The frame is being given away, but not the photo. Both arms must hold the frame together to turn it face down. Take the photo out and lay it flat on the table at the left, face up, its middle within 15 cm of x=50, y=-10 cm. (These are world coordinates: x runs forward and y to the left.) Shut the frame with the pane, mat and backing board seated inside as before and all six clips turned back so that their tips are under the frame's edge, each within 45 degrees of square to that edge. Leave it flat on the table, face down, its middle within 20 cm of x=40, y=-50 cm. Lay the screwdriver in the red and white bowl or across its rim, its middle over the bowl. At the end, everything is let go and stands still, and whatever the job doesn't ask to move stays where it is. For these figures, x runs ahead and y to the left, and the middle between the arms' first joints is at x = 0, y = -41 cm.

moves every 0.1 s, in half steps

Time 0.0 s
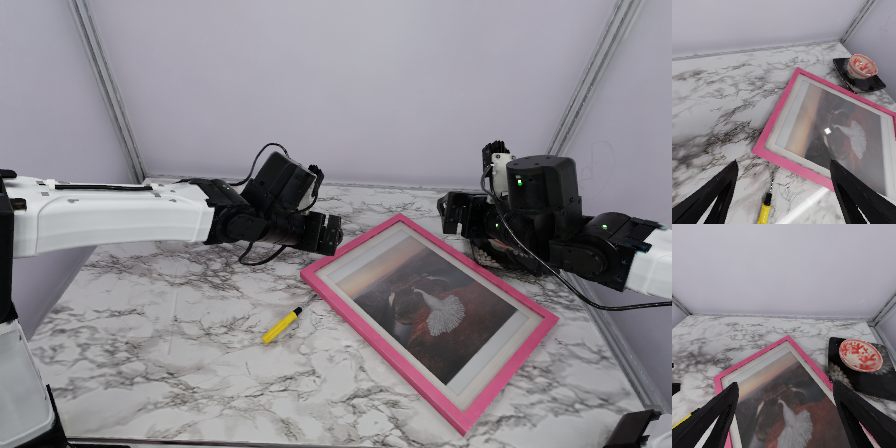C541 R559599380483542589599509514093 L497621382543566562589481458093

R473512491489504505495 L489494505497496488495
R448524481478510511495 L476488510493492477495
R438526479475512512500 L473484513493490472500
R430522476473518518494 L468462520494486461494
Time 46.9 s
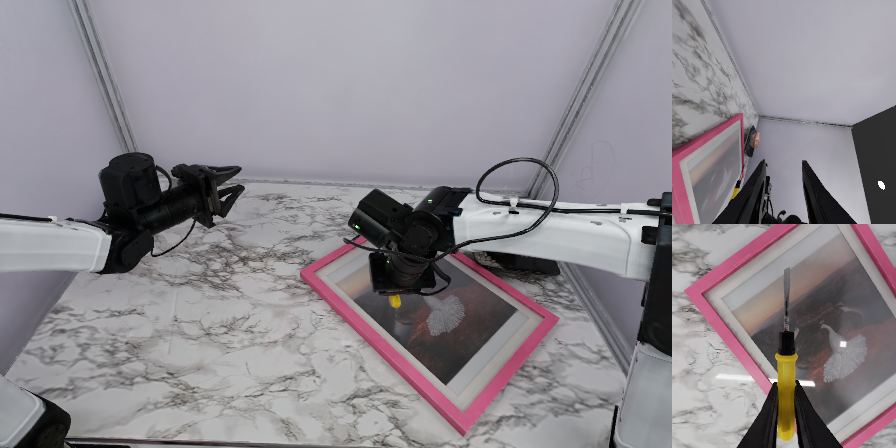C541 R533636365501592539600496508016 L460601397564507576496401512037

R549464545512498507500
R549464545512498507500
R558466550514498506500
R544470541512498507500
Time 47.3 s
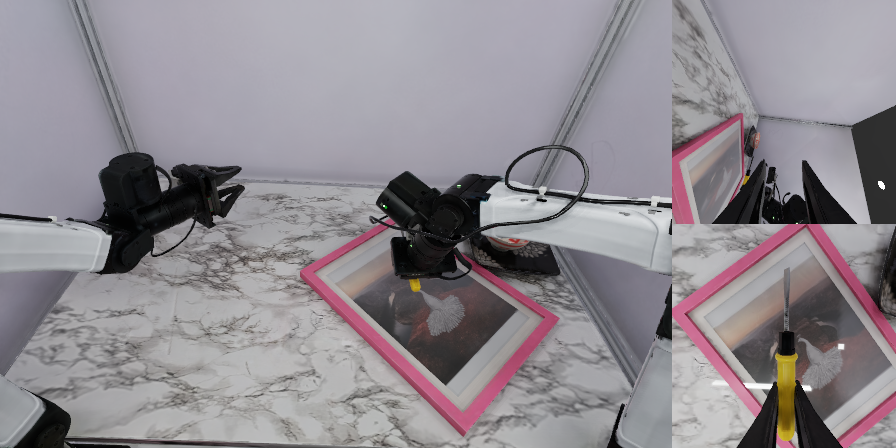C541 R542633372502591542600495505016 L460601397564507576496401512037

R546472544512498507500
R546474544512496507500
R556474551512496507500
R543476541511496508500
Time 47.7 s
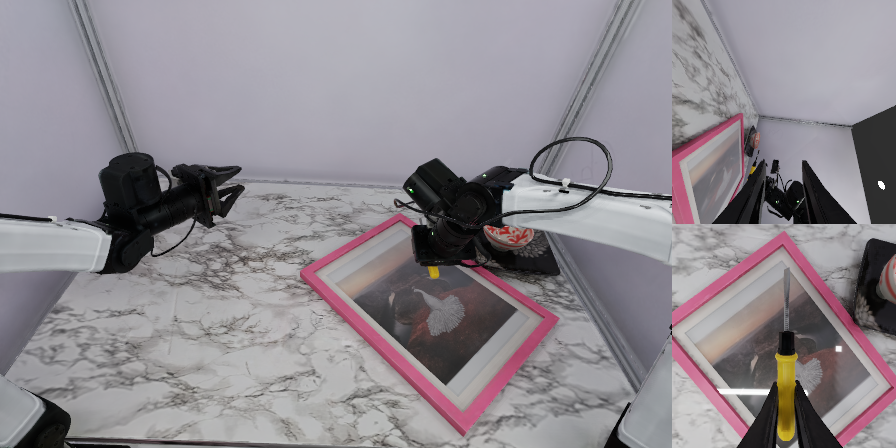C541 R552631378503589545600495503016 L460601397564507576496401512037

R542474544513496509500
R542476544513496509500
R551478549513496509500
R541478542513496509500
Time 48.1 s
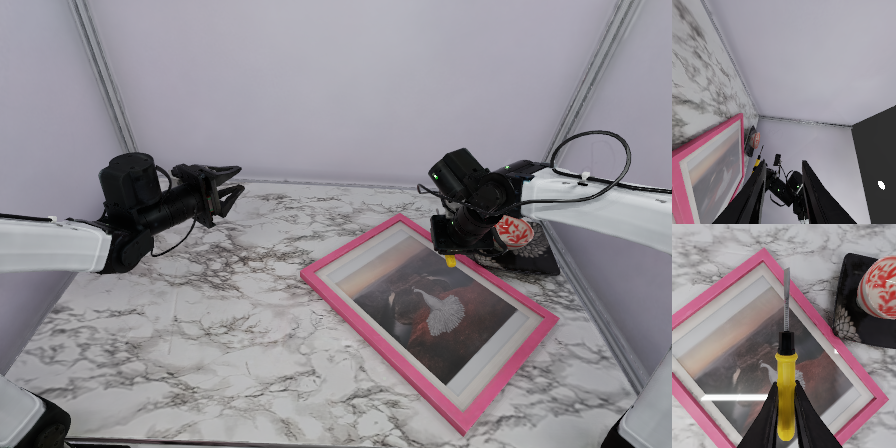C541 R562630385504588546600495501016 L460601397564507576496401512037

R542478544514496511500
R540480545516494510500
R549478554516494510500
R538478546515496508500
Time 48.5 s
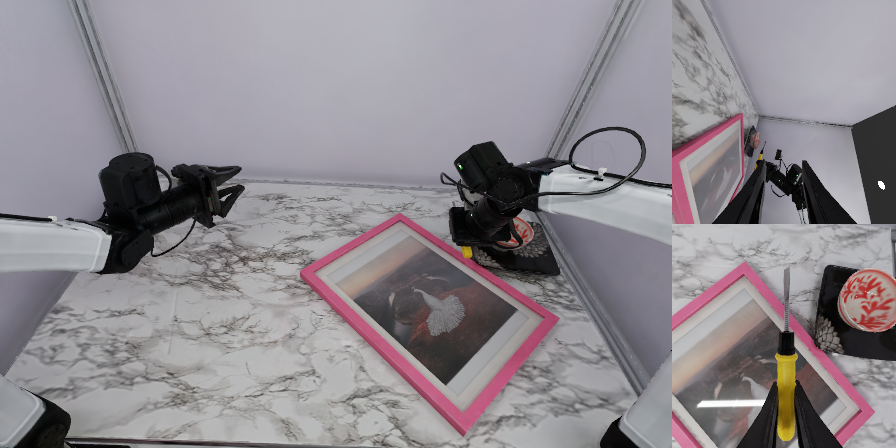C541 R572630391504587548600495500016 L460601397564507576496401512037

R540476550515494508500
R539478552515494508500
R548478561518494509500
R538480555518496509500
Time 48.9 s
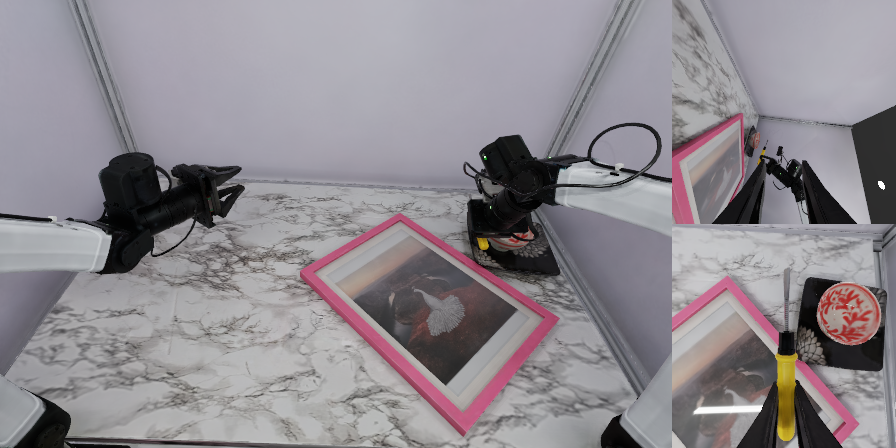C541 R582629397504586551600496498016 L460601397564507576496401512037

R538482559517494507500
R535486563517494507500
R544488572517494507500
R533484564517496507500
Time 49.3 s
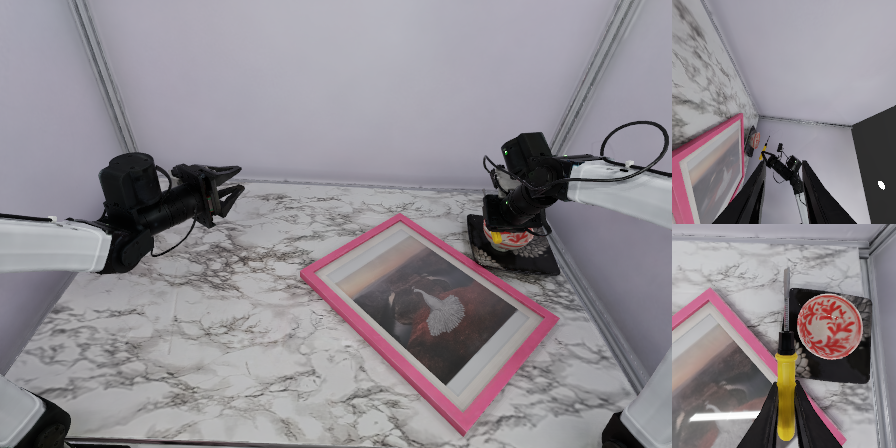C541 R591630402505585552600497497016 L460601397564507576496401512037

R538484568519496506500
R536484569521494506500
R541488575521494506500
R537488566519494506500
